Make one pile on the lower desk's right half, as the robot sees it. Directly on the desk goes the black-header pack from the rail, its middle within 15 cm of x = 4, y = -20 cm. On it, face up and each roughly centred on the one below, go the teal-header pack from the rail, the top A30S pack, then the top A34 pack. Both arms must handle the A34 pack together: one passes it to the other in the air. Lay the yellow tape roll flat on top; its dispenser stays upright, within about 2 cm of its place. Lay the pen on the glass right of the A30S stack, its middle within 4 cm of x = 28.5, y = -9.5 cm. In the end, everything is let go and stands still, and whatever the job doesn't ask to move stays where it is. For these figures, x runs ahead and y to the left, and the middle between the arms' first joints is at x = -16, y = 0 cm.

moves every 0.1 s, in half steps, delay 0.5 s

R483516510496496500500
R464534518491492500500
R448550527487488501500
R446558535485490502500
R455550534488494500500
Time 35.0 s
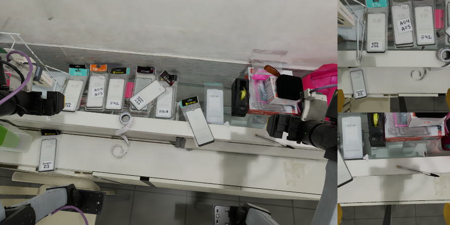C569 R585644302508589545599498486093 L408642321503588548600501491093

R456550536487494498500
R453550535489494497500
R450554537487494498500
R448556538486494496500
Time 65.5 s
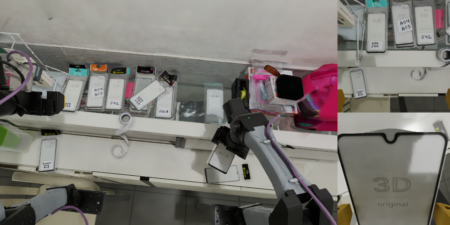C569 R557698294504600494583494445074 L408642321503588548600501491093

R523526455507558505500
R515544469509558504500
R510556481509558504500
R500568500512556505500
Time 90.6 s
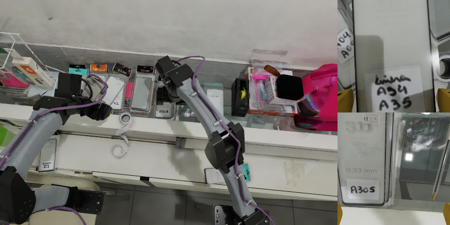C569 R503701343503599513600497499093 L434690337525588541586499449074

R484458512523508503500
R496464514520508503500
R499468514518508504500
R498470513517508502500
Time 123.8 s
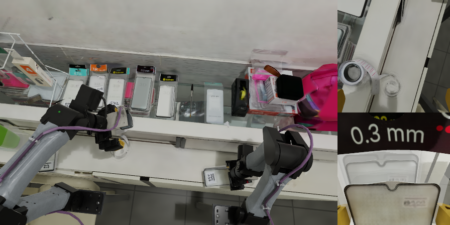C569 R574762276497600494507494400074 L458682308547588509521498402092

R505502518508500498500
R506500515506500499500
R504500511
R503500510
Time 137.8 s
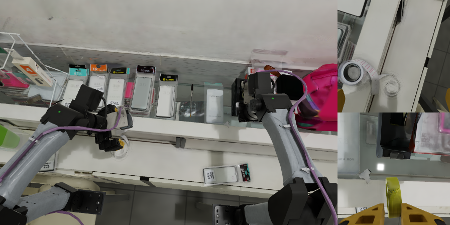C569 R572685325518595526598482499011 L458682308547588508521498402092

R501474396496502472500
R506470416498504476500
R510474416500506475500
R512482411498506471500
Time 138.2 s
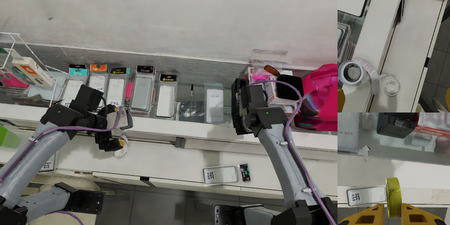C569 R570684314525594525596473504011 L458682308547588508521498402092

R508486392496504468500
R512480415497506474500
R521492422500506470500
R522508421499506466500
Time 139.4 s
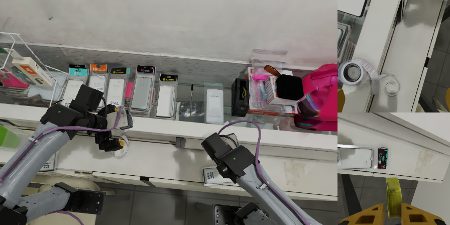C569 R563692281549585520583447516011 L458682308547588508521498402092

R512560509512496473500
R510538510513496479500
R505538518517496481500
R503544521519494480500
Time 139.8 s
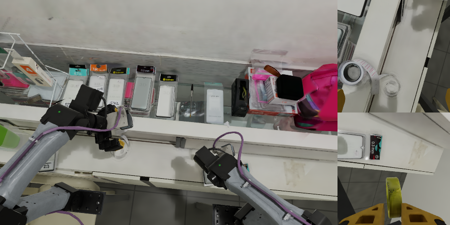C569 R565702275560578517576438520011 L458682308547588508521498402092

R507562517513494474500
R507538517513494479500
R501538522517494486500
R501546522518494488500
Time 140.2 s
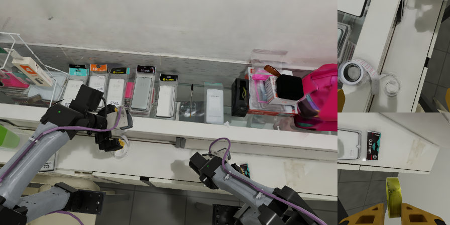C569 R566713274566573518569431522011 L458682308547588508521498402092

R504562516515494485500
R505542513513496486500
R499542519516496491500
R498548522516496496500
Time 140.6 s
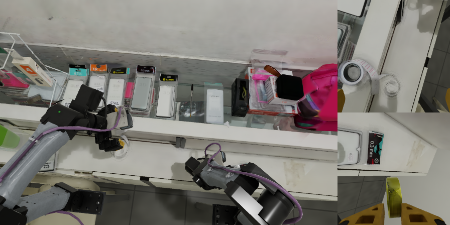C569 R567725274572567519563426523011 L458682308547588508521498402092

R499562519513496495500
R496540521513496495500
R491536525514496497500
R489532529514496497500
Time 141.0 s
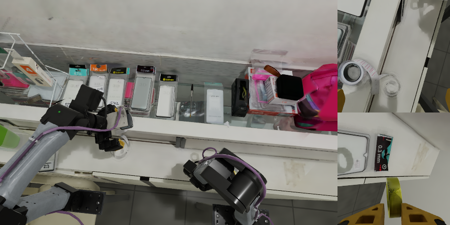C569 R568736274575564519559423524011 L458682308547588508521498402092

R493534524512496493500
R497526520509496492500
R499514519511496491500
R499506519511496491500
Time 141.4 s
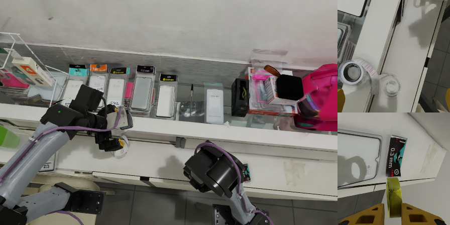C569 R569745273575563519559423524011 L458682308547588508521498402092

R501504518509496491500
R503502517509496491500
R503500517509496491500
R503500514508496489500
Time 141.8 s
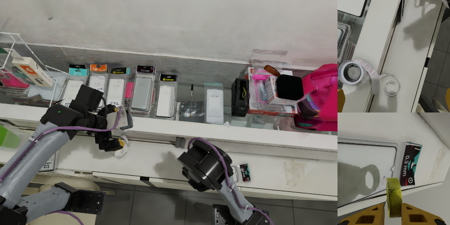C569 R568753274574564520560423523011 L458682308547588508521498402092

R503500514508496489500
R505496513506496490500
R500494512505498493500
R498494513506498494500
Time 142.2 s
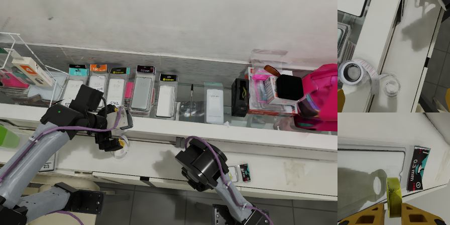C569 R567757275573565521561424522011 L458682308547588508521498402092

R497494511506498494500
R497494511506498494500
R495494512504498495500
R497494511
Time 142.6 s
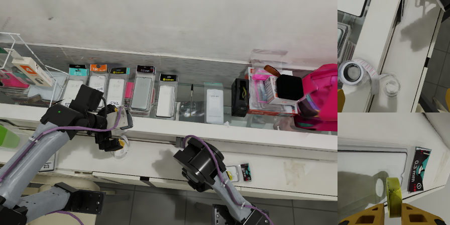C569 R568758275575562523559422522011 L458682308547588508521498402092

R497494506
R501494502
R503494498
R505494497
R504494495
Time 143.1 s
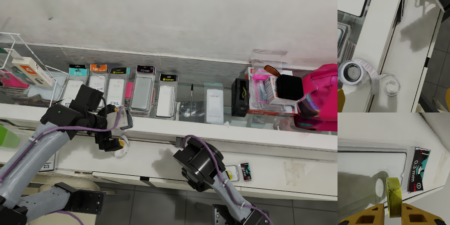C569 R568758276575561524558421521011 L458682308547588508521498402092

R504494495
R505494497
R507496496
R505496497
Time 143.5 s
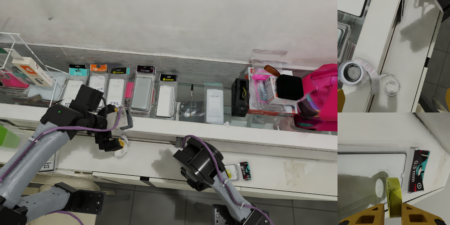C569 R567758277575561525558421520011 L458682308547588508521498402092

R505496497
R503496498
hold
hold
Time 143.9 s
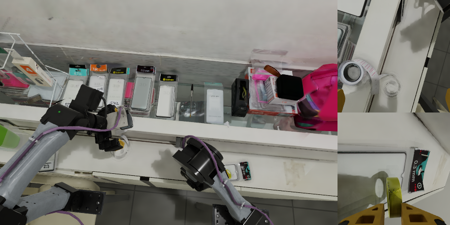C569 R567758277575561525558421520011 L458682308547588508521498402092

hold
hold
R499500503503500501516
R499500503503500501516
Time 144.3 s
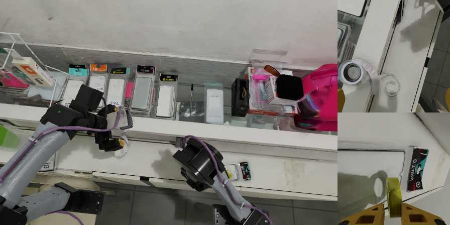C569 R567758276576561525557420521011 L458682308547588508521498402092

R499500503503500501510
R497500504
hold
hold
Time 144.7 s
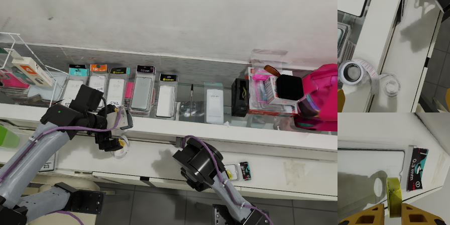C569 R567758276576561524557420521016 L458682308547588508521498402092

R485490497
R473480492
R464454488500500500534
R458432487499504503534
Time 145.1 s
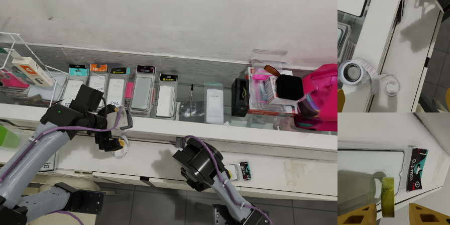C569 R568757277576560525557420521026 L458682308547588508521498402092

R470414483497506504518
R484406479494508501500
R499416473490508499500
R507430471488508495500
R513456470487506493500
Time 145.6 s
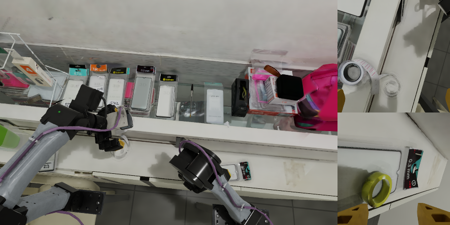C569 R563752277575559529555419520060 L458682308547588508521498402092

R516476471487506493500
R514490472489506497500
R508496477491504500500
R504498479492504502500
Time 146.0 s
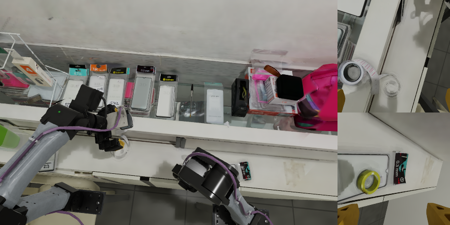C569 R558739278574561530559421517060 L458682308547588508521498402092

R504498482492504502500
R503498485494504501500
R501498490
R502500495
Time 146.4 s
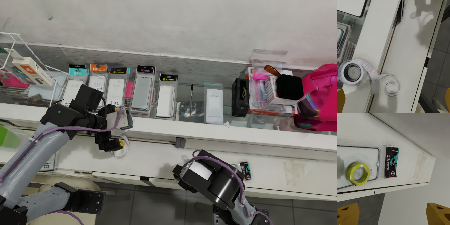C569 R560737276576559528556419519060 L458682308547588508521498402092

hold
hold
hold
hold
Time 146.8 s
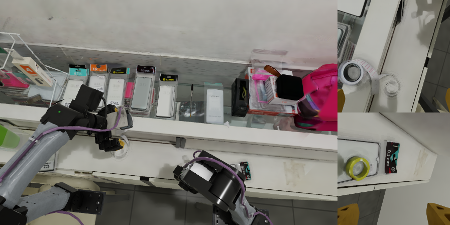C569 R560737274576560525556420520060 L458682308547588508521498402092

hold
hold
hold
hold
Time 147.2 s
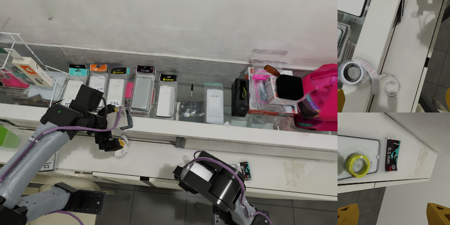C569 R560737274576560524557420520060 L458682308547588508521498402092

hold
hold
hold
hold
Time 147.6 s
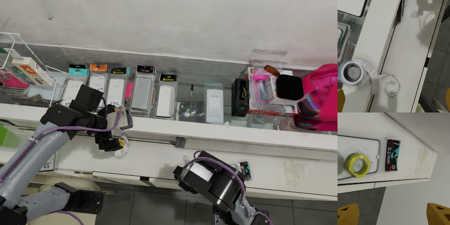C569 R560737274576560524557420520060 L458682308547588508521498402092

hold
hold
hold
hold
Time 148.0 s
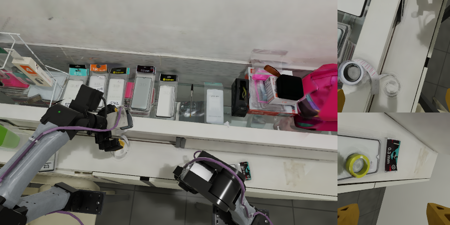C569 R560737274576560524557420520060 L458682308547588508521498402092

done
